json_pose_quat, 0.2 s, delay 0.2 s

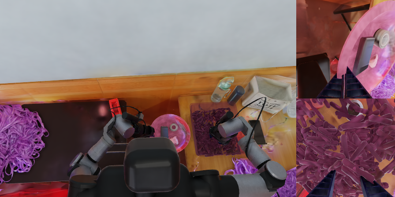R 279 -419 61, 9 -1 -100, -67 -74 -5, 45. L 313 -56 81, 5 -56 -83, 7 -82 56, 4. Camera -15 -10 1331, 42 -2 -91, -5 -100 0
{"right": {"position": [0.279, -0.419, 0.061], "rotation": [0.010, -0.931, 0.361, -0.042], "gripper": 0.045}, "left": {"position": [0.313, -0.056, 0.081], "rotation": [0.293, 0.955, 0.043, 0.015], "gripper": 0.004}}

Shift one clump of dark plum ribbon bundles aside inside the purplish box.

{"right": {"position": [0.278, -0.420, 0.059], "rotation": [0.010, -0.932, 0.361, -0.041], "gripper": 0.057}, "left": {"gripper": 0.000}}
